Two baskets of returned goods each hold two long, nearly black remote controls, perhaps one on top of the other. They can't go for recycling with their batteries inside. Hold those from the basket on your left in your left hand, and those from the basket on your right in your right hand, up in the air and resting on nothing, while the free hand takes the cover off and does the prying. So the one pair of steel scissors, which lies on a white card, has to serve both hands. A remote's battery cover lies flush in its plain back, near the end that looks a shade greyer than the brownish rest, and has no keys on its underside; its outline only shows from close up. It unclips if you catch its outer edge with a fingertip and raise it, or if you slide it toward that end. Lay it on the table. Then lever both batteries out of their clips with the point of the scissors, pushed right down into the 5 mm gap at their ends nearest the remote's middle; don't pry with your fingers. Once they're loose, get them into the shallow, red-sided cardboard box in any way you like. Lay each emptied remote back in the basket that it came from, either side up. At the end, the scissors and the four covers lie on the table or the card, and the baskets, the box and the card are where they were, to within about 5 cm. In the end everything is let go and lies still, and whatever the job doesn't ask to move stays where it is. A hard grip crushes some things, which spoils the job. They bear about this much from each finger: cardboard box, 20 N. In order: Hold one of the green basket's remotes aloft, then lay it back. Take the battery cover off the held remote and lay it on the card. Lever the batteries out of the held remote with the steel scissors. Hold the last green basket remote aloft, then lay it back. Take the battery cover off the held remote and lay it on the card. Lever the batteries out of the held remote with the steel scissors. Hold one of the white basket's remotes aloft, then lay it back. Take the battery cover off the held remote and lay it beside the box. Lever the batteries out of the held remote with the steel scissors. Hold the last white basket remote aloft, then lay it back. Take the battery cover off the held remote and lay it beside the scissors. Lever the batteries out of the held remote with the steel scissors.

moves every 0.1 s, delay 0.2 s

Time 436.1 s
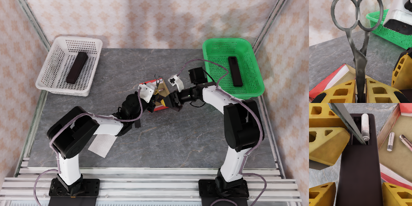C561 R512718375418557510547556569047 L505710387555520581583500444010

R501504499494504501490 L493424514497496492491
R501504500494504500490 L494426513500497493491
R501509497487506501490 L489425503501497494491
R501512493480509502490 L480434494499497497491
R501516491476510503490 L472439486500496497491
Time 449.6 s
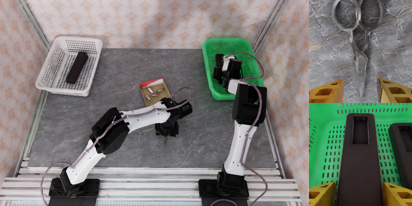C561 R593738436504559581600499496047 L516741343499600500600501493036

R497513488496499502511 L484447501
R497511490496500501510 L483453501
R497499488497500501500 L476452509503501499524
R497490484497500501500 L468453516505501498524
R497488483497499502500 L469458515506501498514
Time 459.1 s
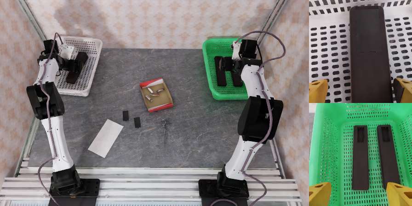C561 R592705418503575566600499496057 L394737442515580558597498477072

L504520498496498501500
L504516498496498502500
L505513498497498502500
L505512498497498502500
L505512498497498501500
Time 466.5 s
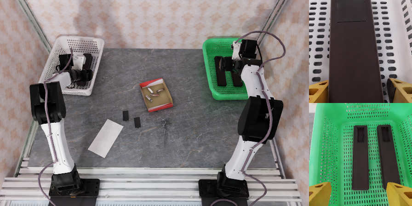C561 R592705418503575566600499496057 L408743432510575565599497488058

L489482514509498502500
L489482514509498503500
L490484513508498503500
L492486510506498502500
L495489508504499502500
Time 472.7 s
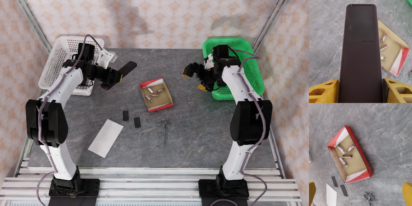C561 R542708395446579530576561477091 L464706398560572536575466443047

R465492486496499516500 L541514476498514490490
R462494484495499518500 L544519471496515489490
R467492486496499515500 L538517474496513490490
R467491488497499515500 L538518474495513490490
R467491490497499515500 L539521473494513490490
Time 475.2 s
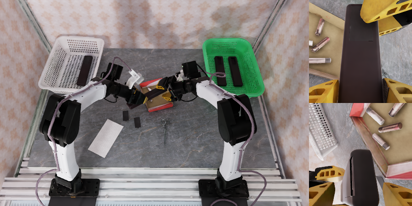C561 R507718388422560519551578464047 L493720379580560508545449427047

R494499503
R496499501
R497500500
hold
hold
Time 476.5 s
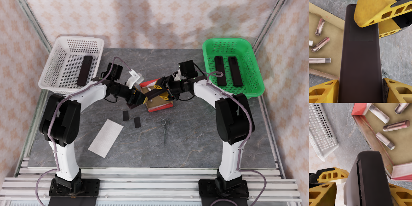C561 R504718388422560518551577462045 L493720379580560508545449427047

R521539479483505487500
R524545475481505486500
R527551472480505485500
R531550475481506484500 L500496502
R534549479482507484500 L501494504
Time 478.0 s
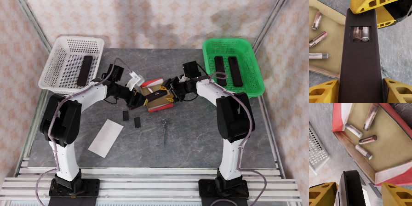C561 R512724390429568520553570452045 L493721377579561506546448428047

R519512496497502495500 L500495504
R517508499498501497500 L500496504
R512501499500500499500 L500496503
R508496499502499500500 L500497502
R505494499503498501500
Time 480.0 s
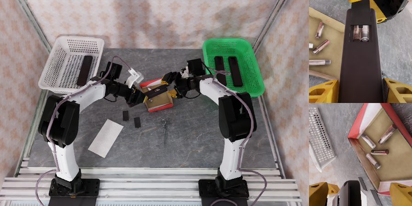C561 R514720395426562527553578467064 L493718379580559509545449426047

R505493501503500500500 L500506501
R503493500 L500504501
R502493499
R500494498
R500495498
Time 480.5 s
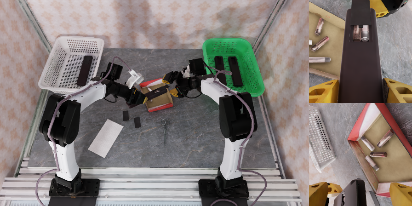C561 R515720396426562528553578468064 L493719379580560507545448427047

R500498498
R500501498
R500503498
R500503498
R500503498
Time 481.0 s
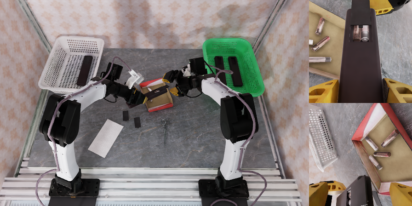C561 R515718397426561529553579470064 L493720379580560508546449427047

R500503498
R500503498
R500503498
R500503498
R500502499
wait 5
R500501500497503501462
R499501500494505502462
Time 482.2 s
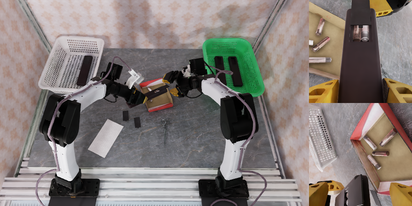C561 R516718396426561529553579470064 L493719379580560508546449427047

R499502499489509503480
R499503499487512504500
R498504499485514504500
R499505499484515504500
R499502502486515503500
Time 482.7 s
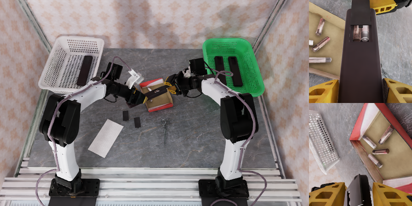C561 R516719396426561529548577459026 L493719379580560508546449427047

R499502503487514502500
R499501503492511501494
R499501502495507500494
R499501502498505499500
R499500502500503498500
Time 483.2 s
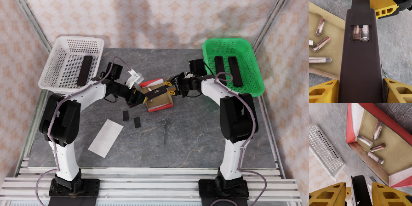C561 R516720395427562528537571440023 L493719379580560508546449427047

R499500502501503498500
R499500502501502498500
R500500502501502498479
R500498503501501499479
R501501501500501499494 L500499502
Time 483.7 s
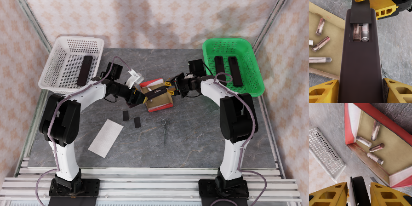C561 R515720396428563529536570438014 L493720379580560507546449427047

R502504499 L500498504
R501504499 L500498503
R501504499 L500498503
R501504499 L500498503
R501504499 L501498503
R501504499 L501498502
R501503499 L501498502
R501503499 L501498502
R501503499 L501498502
R501503499 L501498502
R501503499 L501498502
R501503499 L501498502
R501503499 L501498502
R501503499 L501498501
R501503499 L501498501
R501502499 L501498501
R500502499 L501498501
R500502500 L501499501
L501498501
L501498501
L501498501
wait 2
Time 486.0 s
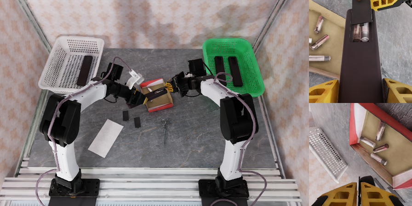C561 R515719396428562531535571439001 L493720378579561507546449428047

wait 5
R503500501
R505498502
R512493503
R517489502
R525486490 L499501497
R531484479 L498503495
R530483476 L496504496497499501490
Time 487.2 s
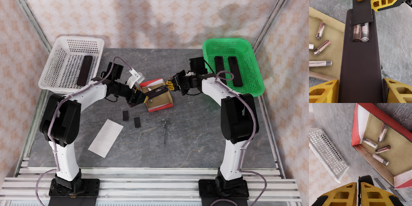C561 R517717397428562531535571439001 L494719380580559509544450425047

R530485466500496497500 L493505498497498503490
R528490461500493496500 L492506500497497503490
R519494466500493497500 L492507500497497503490
R516506468498488493500 L492506502498496503490
R511510476501484490500 L495506499497497503490
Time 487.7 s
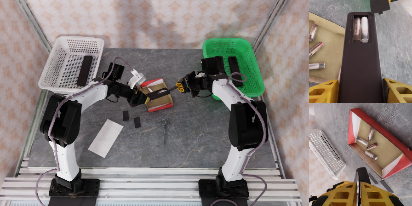C561 R528714390431565531538570439001 L495718378582557507541449424047

R510510484506480488500 L501505494497499502490
R512512490508479486500 L502504492497501502490
R512515493508479485500 L502504492497501501490
R513516493508479485500 L502503492497501501490
R512517493507479485500 L502503492497501501490
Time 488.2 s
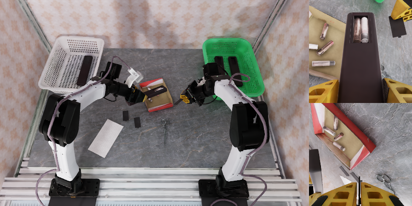C561 R533722380438577516560559446001 L493719381580559510546451426047

R510517495507480486500 L502502493
R508516499507483489500 L501501494
R504515501507486492500 L500501496
R501514504506490496500
R498515504505494499500
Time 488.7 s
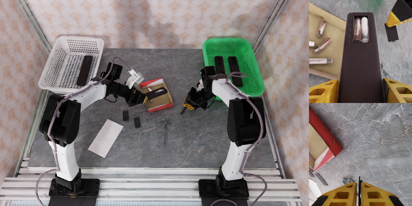C561 R539732375452588505580546463001 L493720379580560509546449427047

R497514505504496501500 L500498500
R495512506505498502500 L500498501
R494506509506498503500 L501498501
R494501510506498503500 L501498501
R492497508506498502536 L500498501
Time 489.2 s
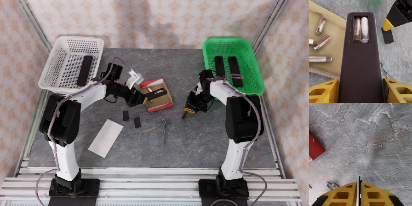C561 R541738373456590501585542467001 L493720379580560508546449427047

R491494506505498501536 L500498501
R483483494505496497523 L500498501
R476472484505494492500 L501498501
R471467475505493489500
R472465470504494487500
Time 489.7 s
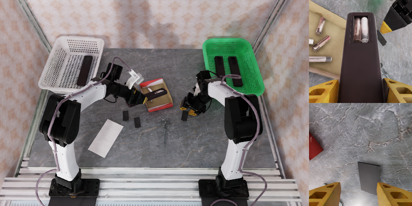C561 R538739371459591501587539471036 L493720379580560508546449427047

R479471472503497488500
R482482471502498486500
R481487471503498486500
R480488473504498487500
R480487473504498487500
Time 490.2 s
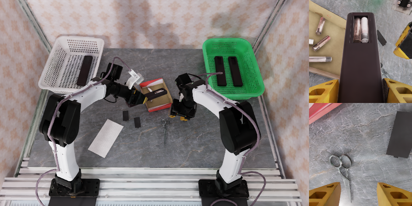C561 R526732359477597497596523485036 L493720379580560508546449427047

R484487476504500488500
R485487480504501490500
R486486486504501492500
R490486496505503496500
R493493501504504498500
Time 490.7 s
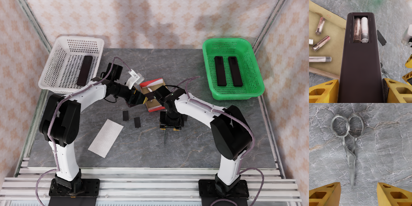C561 R519733345496600495600504495036 L493720379580560508546449427047

R496500502503504499500
R495503502502503500500
R494506501
R494508501
R493509501502502501500
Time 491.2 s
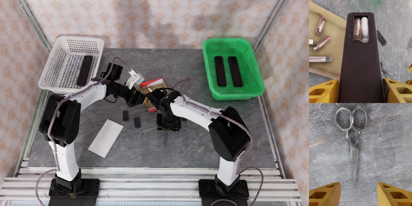C561 R517732344501600497600499495036 L493720379580560508546449427047

R493510501502502501500
R492509502503502502500
R493506504503502502500
R493503505503503503500
R493501505503503503500
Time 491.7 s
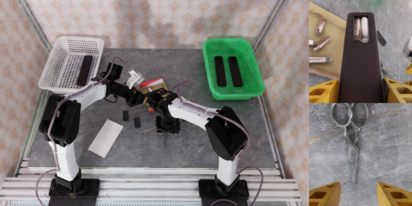C561 R517735342503600496600497495036 L493720379580560508546449427047

R493501505503502503500
R493501505503502503500
R494501504502502502500
R496501502
R498500501
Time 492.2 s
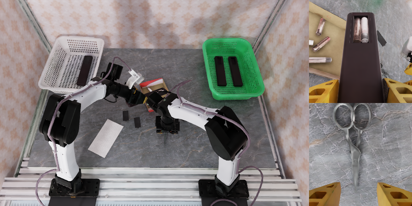C561 R516736343502600498600498494036 L493720379580560508546449427047

hold
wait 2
R500502500
R500504500500498500500
R500508500
R500511500500496500500
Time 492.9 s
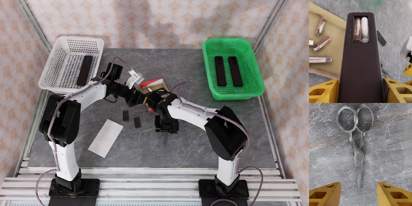C561 R515736344501600499600499493036 L493720379580560508546449427047

R500513500500496500500
R500513501500496501500
R499508502500496501500
R499507502501496501500
R498506502501497501500
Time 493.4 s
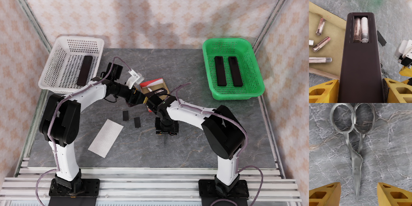C561 R516740343502600498600498494036 L493720379580560508546449427047

R500506501
R500507501
R500508501
R500507501
R500505501
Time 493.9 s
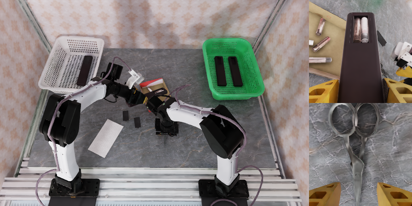C561 R516743344501600499600499494036 L493720379580560508546449427047

R500503501
R500502501
R500502501
R500502501
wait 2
R500502501
R500502501
R500502501500497500464
R500501501500497500464
R501501500500498500485
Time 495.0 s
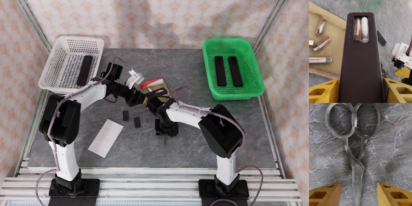C561 R515744344501600499600499495026 L493720379580560508546449427047

R502501500499498500492
R501501500499499500492
R501501500499499500492
R501493499
R501484499
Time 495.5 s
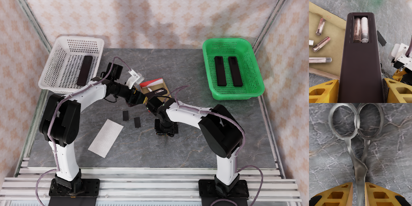C561 R515744344500600500600500497009 L493720379580560508546449427047

R500465500501500500492
R499446502502500501492
R497439511509500505492
R496437518515500508492
R497445521520500510492
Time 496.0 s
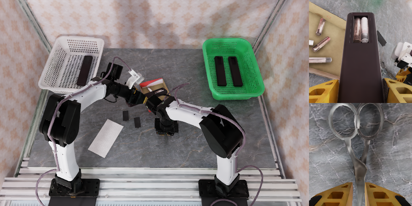C561 R515739344501600499600499498009 L493720379580560508546449427047

R496453525523499511492
R495458529525499512492
R493460532527499513492
R490459537529499515492
R489456540530499516492
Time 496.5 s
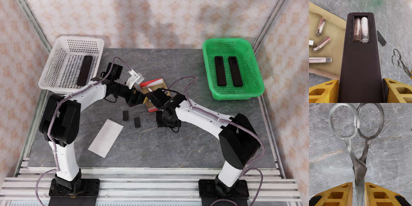C561 R515725350491597521600509502009 L493720379580560508546449427047

R488453541531500517492
R487451542532500518492
R487449542533500518492
R487446543533499519492
R486442544534499519492
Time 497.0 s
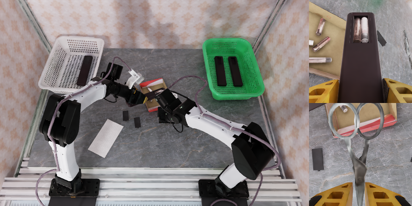C561 R513720358480588543598519508009 L493720379580560508546449427047

R485439544535499520492
R485437543536499520492
R486434542536499521492
R487430542536499521492
R489434533530500518492
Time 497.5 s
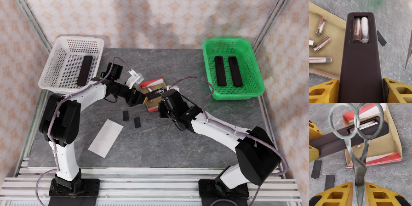C561 R511714369468570564594528517009 L493720379580560508546449427047

R488433531530499519492
R488436530530499519492
R490438532532499519492
R489446530529498518492
R488452526527497517492
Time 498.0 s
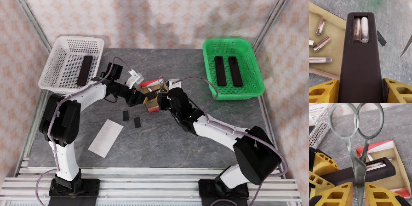C561 R509704379460546579590535526009 L493720379580560508546449427047

R488460519523497516492
R488465514520497516492
R488472510516497515492
R489474508513497514492
R490474506511497513492
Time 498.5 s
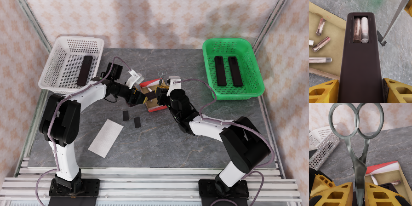C561 R507704386458528586587537531009 L493720379580560508546449427047

R491478504509497512492
R492481502508497511492
R492483502507497510492
R492485501506497510492
R493485501505497509492
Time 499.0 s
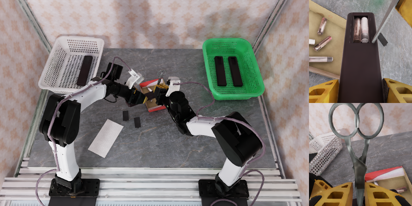C561 R506705388456521588586540533009 L493720379579561509547449428047

R493486500504497509492
R493488500504497508492
R493488499504497508492
R494487499504497507492
R495486499503497506492
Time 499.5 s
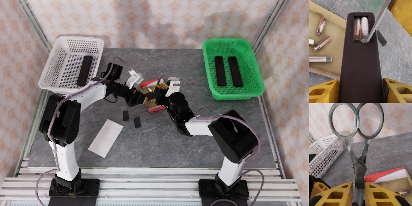C561 R505705389456518588584542534009 L493720379579560508546449428047

R495486499503497506492
R495487499503497506492
R495486499503497506492
R495487499503497505492
R495487499503497505492
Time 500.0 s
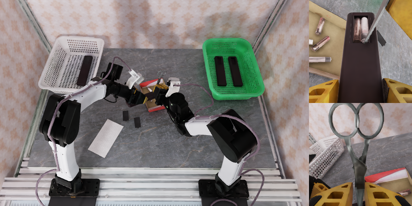C561 R505705389456517588584543534009 L493720379580560508546449427047

R497488500503498504492
R498490500503499503492
R500492501
R501494501 L499501500
R501497501
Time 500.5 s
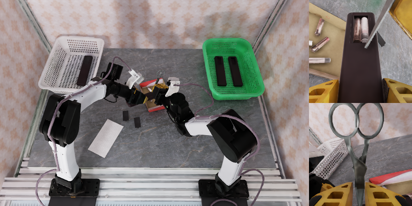C561 R503703389453514587581546537009 L493719379580559508545449427047

R501498500
R501498500
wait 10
R500500500500500498492
R500500500501500496492
R500502500503499492492
R500504500504499487492
R501507499504499485492
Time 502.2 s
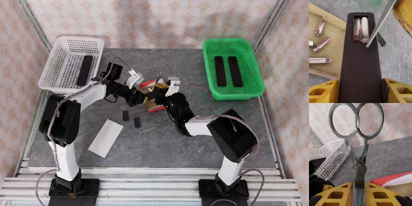C561 R503703389452513587581545538009 L493719379580560508546449427047

R501509499503498485492
R501511499501499487492
R501513498498499489492
R501513498498499490492
R501513498498499490492
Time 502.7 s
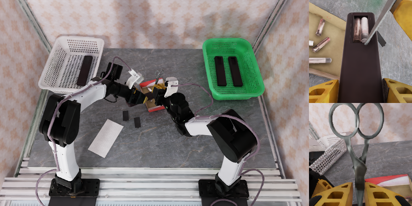C561 R503704388452515587585533541009 L493719379580560508546449427047

R501513498500498487492
R501515498501498484492
R501516498502498482492
R501517498502497481492
R502517498502497481492
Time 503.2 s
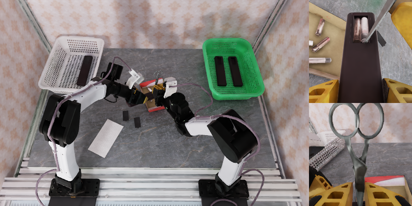C561 R504704388453516587587525543009 L493719379580560508546449427047

R502515498502498482492
R502515498500499487492
R503516499497500491492
R504517499494501494492
R504518499493502496492
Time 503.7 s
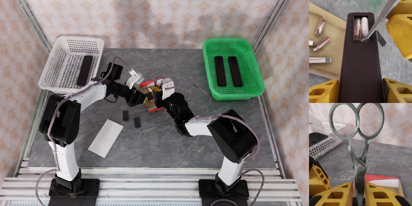C561 R503706388452518586587510547009 L493719379580560508546449427047

R505517499493502496492
R505514500494503497492
R505513500495503497492
R505513500495502496492
R505513501495502496492
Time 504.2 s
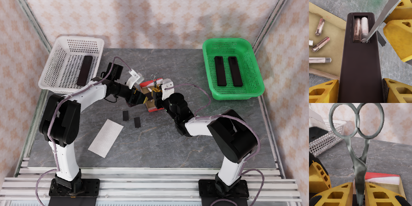C561 R503707387451520585587511548009 L493720379580560508546449427047

R505513500495502496492
R505512501496502497492
R504511501497502497492
R504511501497502497492
R504510502497502497492
